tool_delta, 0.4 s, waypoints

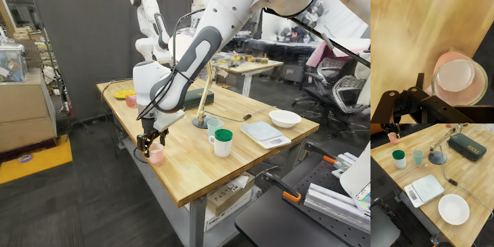R -129 456 594, 1 100 -1, -56 -1 -83, 87. Camera 508, -1 49 87, 100 2 0

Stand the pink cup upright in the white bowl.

R500500501500499501501
